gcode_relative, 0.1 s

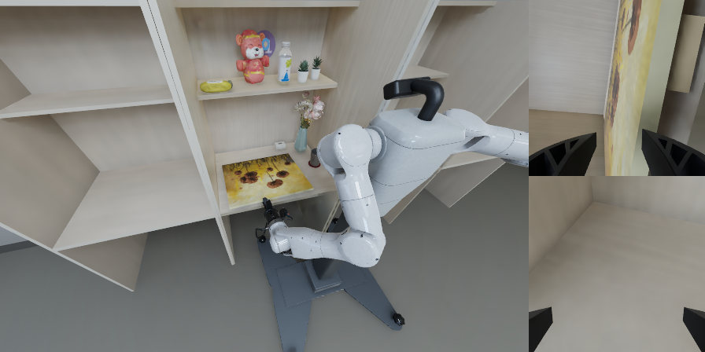R 358 -413 204, 74 31 -60, 37 -93 -1, 89. L 208 388 65, 98 6 -17, -16 -15 -98, 42. Camera -359 535 821, 70 -18 -69, -25 -97 0

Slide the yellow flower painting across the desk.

T2 G91 G1 X-0.6 Y0.3 Z-2.0 A0.5 B-0.2 C-0.1 S42.3
